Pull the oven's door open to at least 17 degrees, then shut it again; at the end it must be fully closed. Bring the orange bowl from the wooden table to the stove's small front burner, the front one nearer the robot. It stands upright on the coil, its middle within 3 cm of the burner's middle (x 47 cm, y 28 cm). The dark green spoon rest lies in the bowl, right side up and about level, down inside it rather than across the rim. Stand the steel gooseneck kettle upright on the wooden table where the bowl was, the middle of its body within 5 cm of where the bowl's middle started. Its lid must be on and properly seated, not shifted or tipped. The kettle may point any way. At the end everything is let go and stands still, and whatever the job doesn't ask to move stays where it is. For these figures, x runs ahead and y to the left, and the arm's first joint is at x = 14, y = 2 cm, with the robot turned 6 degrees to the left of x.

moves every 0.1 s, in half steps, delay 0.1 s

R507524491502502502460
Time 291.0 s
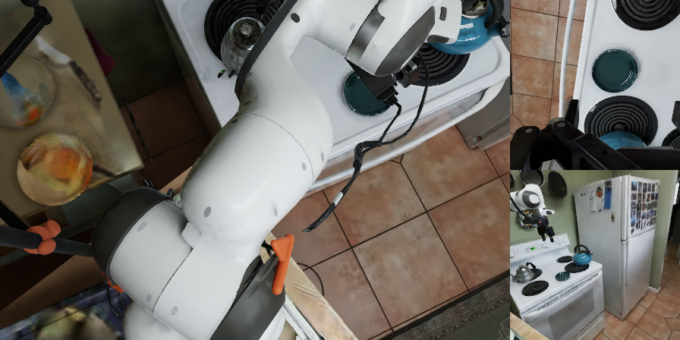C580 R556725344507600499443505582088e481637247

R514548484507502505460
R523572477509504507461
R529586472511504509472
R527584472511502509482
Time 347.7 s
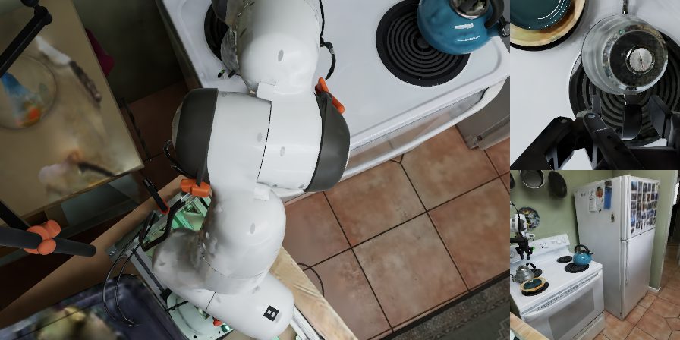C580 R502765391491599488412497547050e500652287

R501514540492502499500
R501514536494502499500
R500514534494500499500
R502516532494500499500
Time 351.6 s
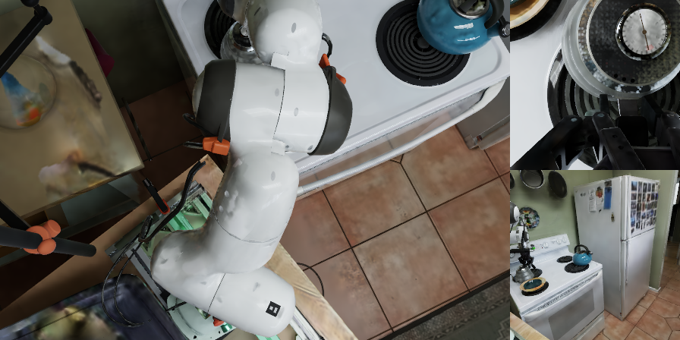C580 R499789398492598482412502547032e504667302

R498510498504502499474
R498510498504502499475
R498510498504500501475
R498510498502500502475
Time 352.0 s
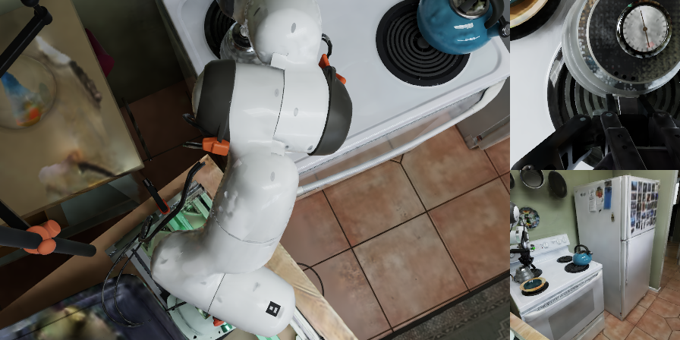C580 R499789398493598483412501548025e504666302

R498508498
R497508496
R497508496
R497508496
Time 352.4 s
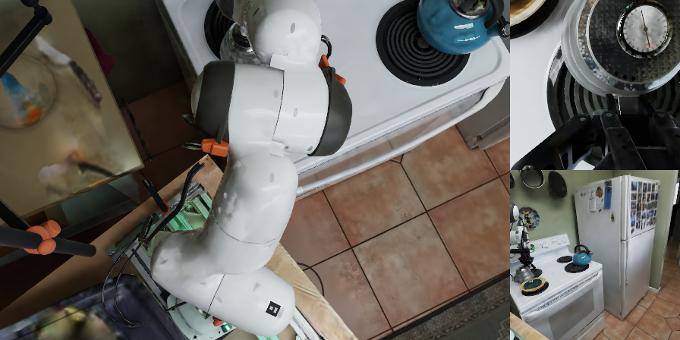C580 R499789398493599484412501548025e504666301

R493486491
R488464483
R483442478
R480420474
R482422482
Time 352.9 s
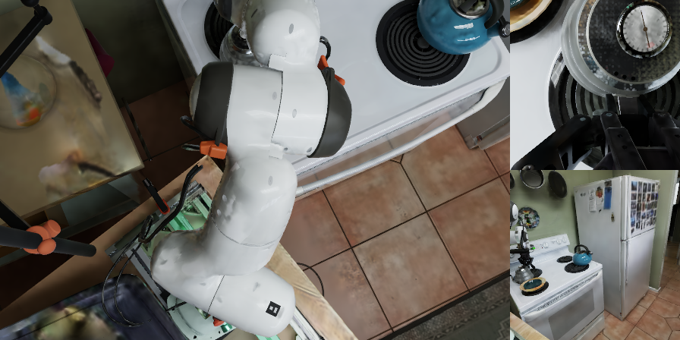C580 R499789396493598484412502547025e503665301

R486432486
R488446487
R490460489497502504490
R491466493497502506490
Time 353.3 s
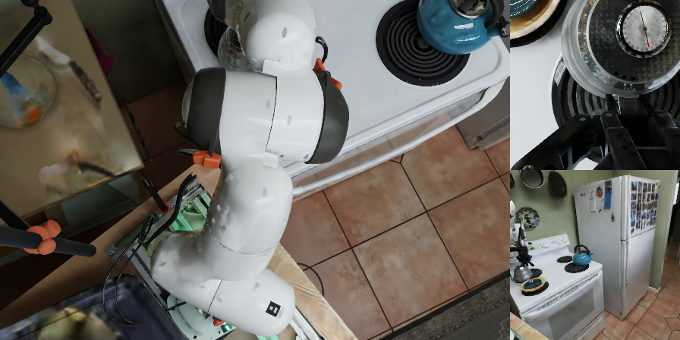C580 R498783395495599486412502547025e502661297

R491466495497502506490
R494468497497502504490
R496474499
R498484502
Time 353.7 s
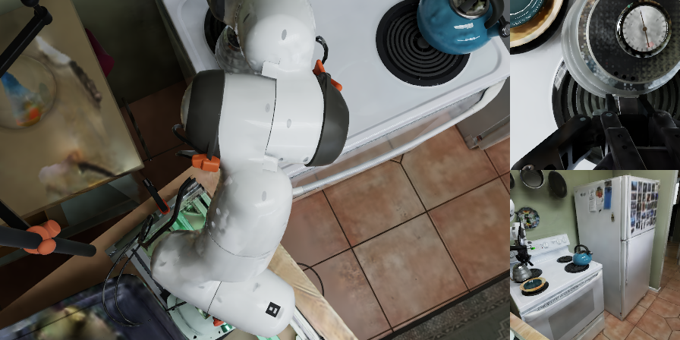C580 R497781394493599484412501548025e502660296

R499494506
R501502506
R501506506
R501506506
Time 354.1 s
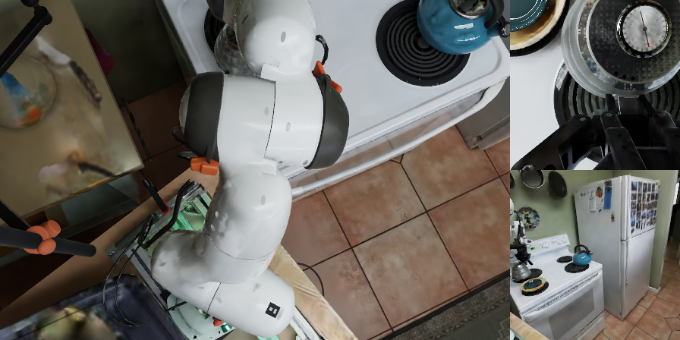C580 R496778393493598484412501548025e501659295

R501506506
R501506506
R501506506
R501506504
R501504504
hold
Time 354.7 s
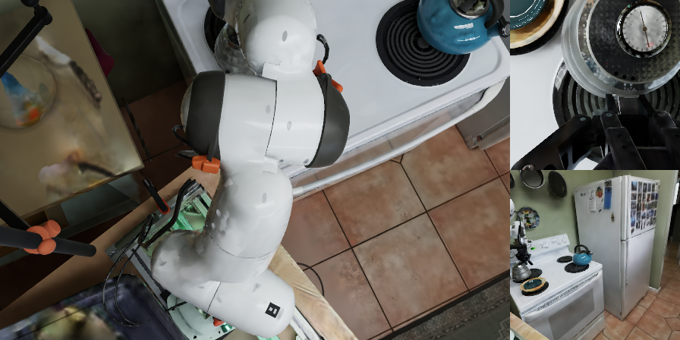C580 R496778394492598484412501548025e502659296

hold
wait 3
R476496483
R453494468
R431492451
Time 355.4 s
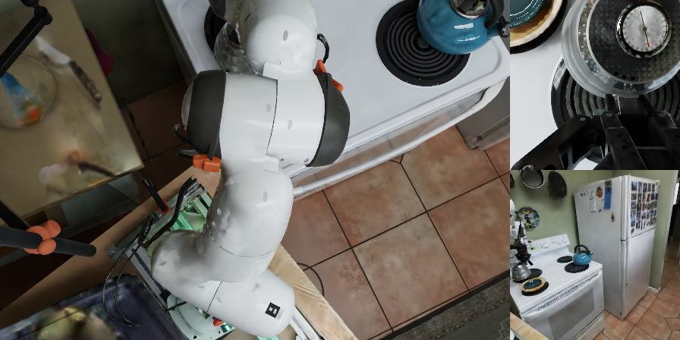C580 R495779394492598484412500547025e502660296

R419490436
R425488433
R426486431503506496490
R426486429505508495490
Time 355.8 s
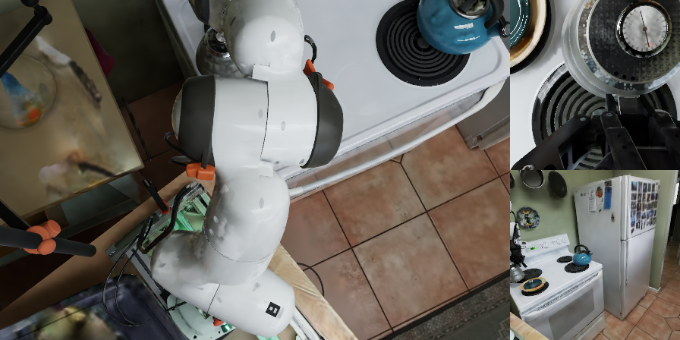C580 R485779389490598481411500545025e499658294

R433488432505508495490
R430490431505508493490
R430490431505508493490
R433492434505508493490
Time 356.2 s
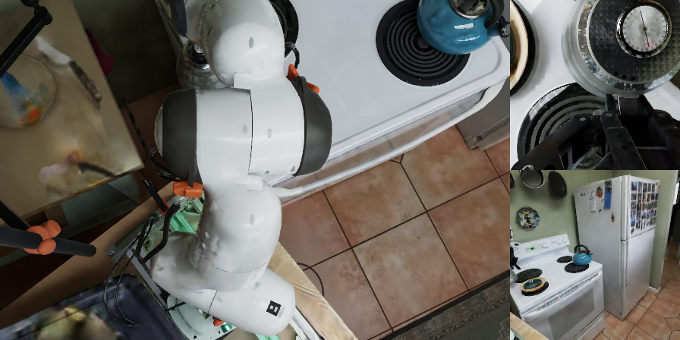C580 R472777381490598481410500545025e495653289

R431492434507508495490
R431492433507508495490
R435492436507508495490
R435494434505508493490
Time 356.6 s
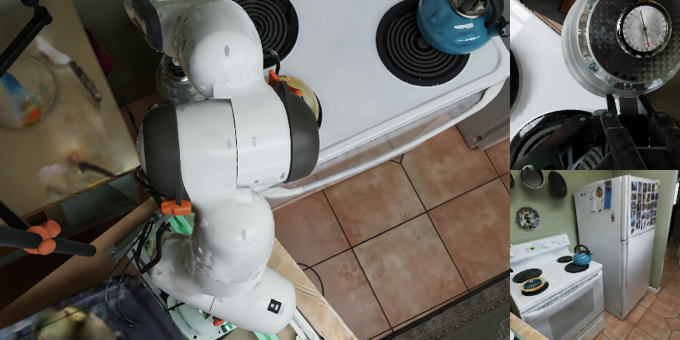C580 R461777374490598480410500544025e491650285

R433494434507510493490
R437496438507510495490
R435496438507510495490
R435496436507508495490
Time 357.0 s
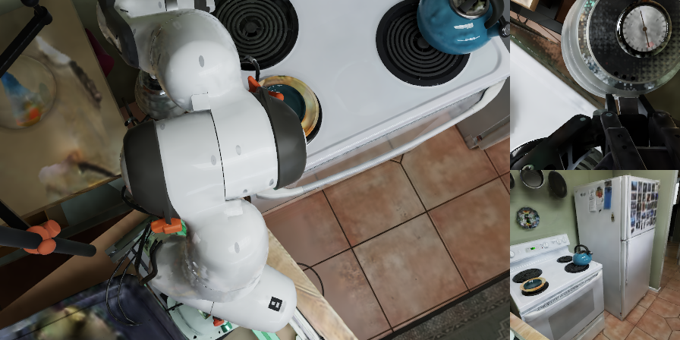C580 R448776365490597480410500544025e486647281

R438496442507508495490
R436498440507508495490
R436498440507510495490
R440500441507510495490
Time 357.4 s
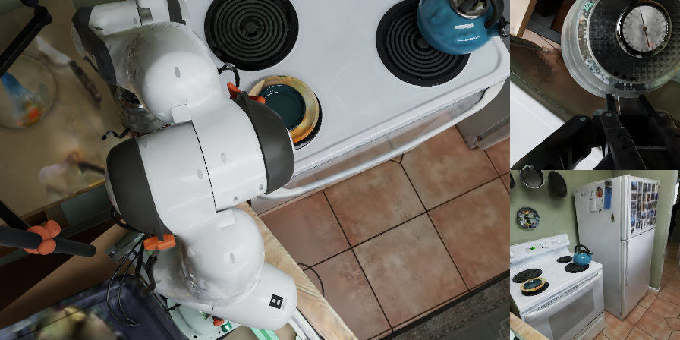C580 R437776357490597480410500544025e483645277

R438500442507510495490
R436502442507510495490
R438502446507510495490
R436502446508510497490
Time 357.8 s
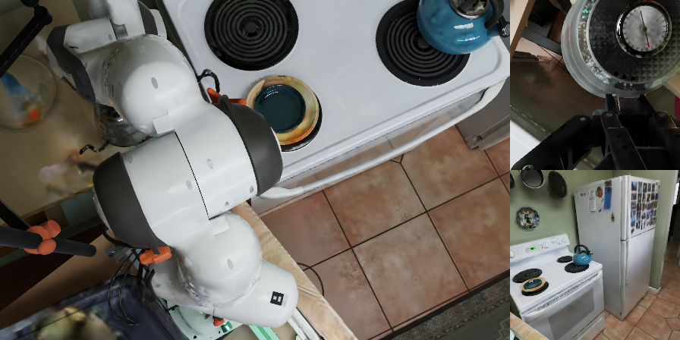C580 R427776350491597479410501544025e480644275

R436504444508508497490
R439504448508508497490
R438506446508510497490
R434506446508510497490
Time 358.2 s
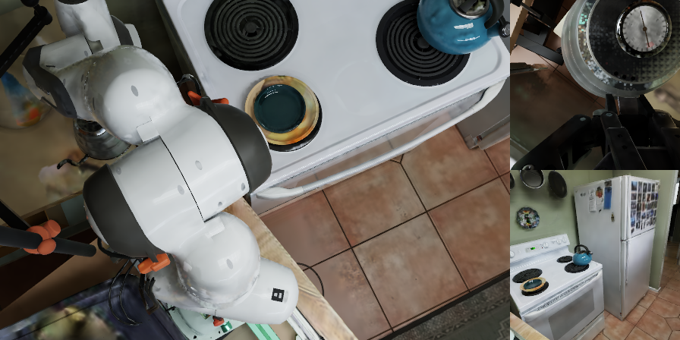C580 R415776342491597479410501544025e477644273

R439508450508510497490
R435510448508510497490
R433512448508510499490
R435514452508508499490
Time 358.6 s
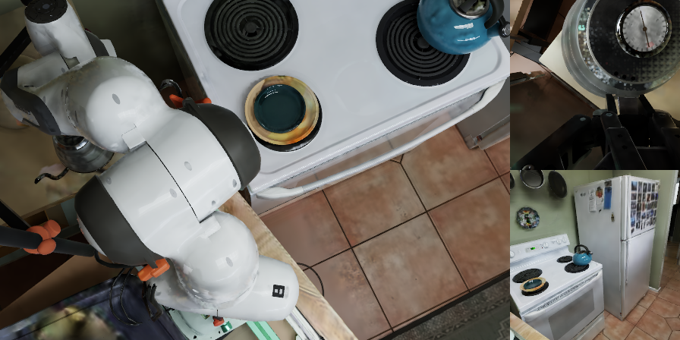C580 R403777333491597479411502545025e474644272

R433522452506508499490
R431532453506508499490
R434536458506506499490
R445546467506506499490
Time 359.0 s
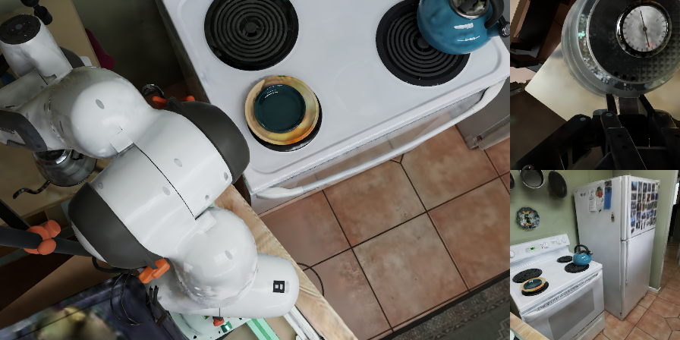C580 R393778325491598480411501545025e472644273

R457550477506506499490
R466550486506506499490
R475544495504506499490
R482540502504508499490
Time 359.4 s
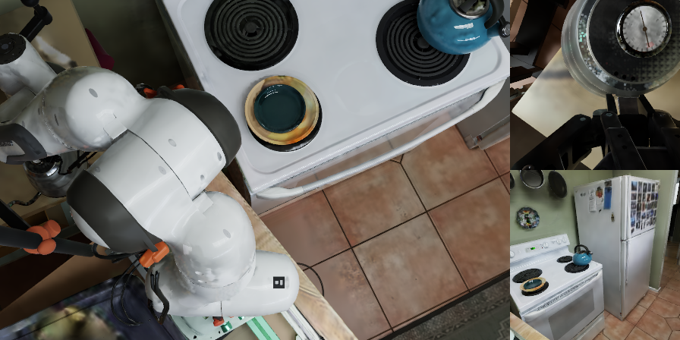C580 R387783319492598480411502545025e470647277

R487534508506508501490
R489532510506506501490
R491530507506506501490
R491524507506506499490
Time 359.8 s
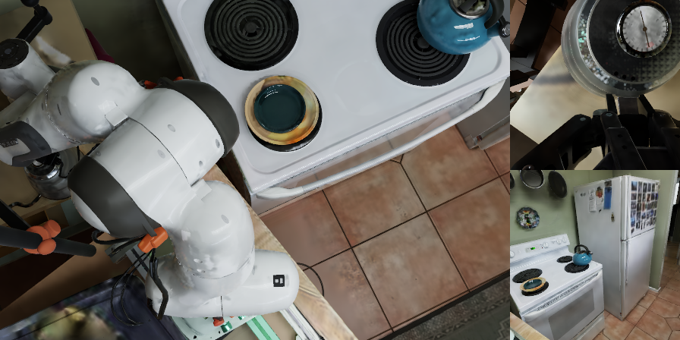C580 R386788319491597479411502546025e469649281

R491524507506506499490
R491524507508504499490
R491522507508504499490
R491518505508506501525
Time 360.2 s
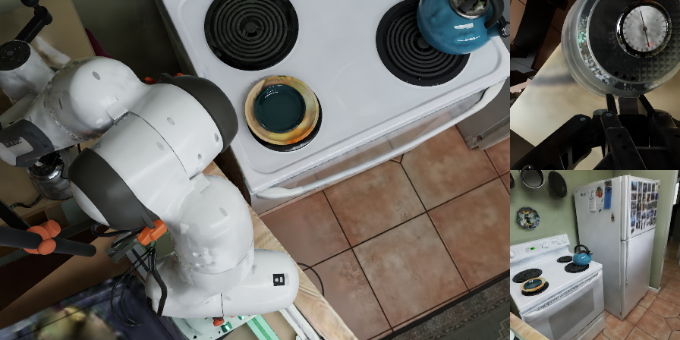C580 R386790319492597479411502546025e469650283

R491512505506506501525
R493510507506506501525
R497510504506504499518
R498512500506504499508
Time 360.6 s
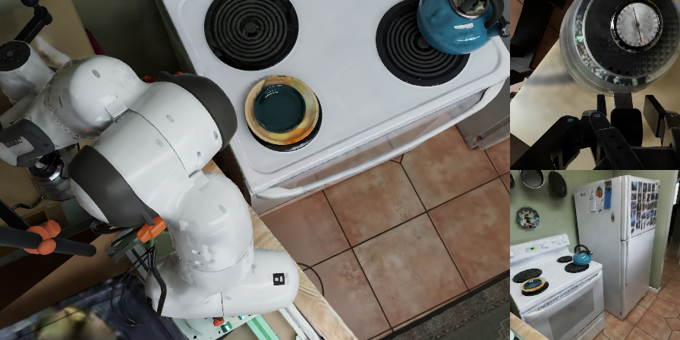C580 R385790320491598480411501546046e468651284

R500512500506504499500
R502512498
R506510497
R508506497
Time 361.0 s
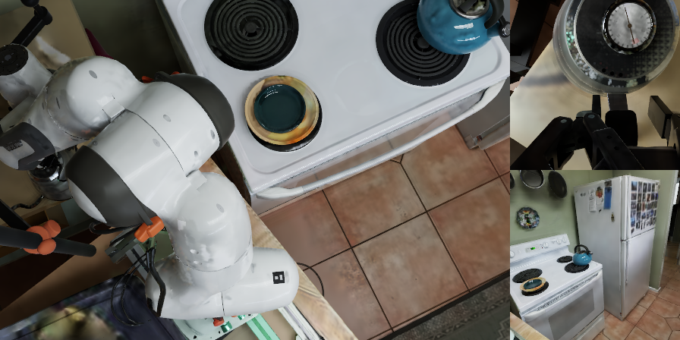C580 R384791320491598482412500548050e468651284

R506502497
hold
hold
hold
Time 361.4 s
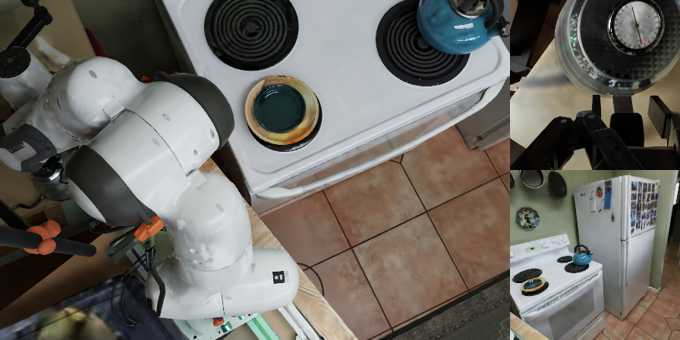C580 R384792320491598483412500548050e467651284

hold
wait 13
R501476504
R503454506
R508418511
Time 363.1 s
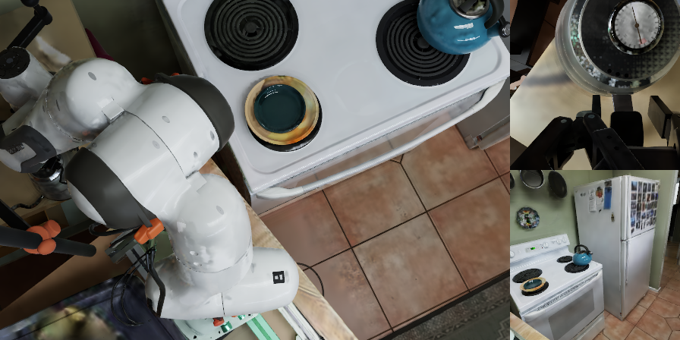C580 R384791320491598484412500548050e468650282

R512392513
R514374516
R515366518
R512378515496496501500
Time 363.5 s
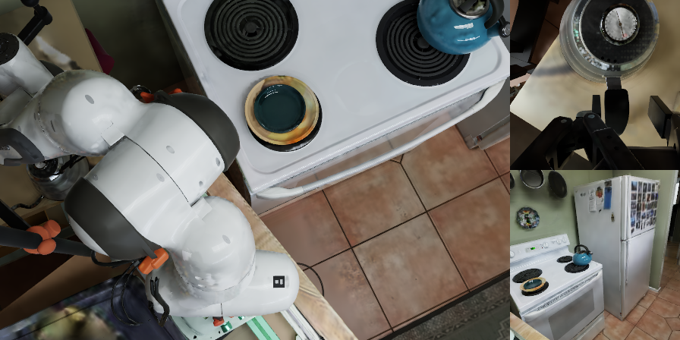C580 R385778323491598485413500549050e470645273

R510392511494496501500
R504428503494494503500
R498458500492494503500
R496480497491494505500
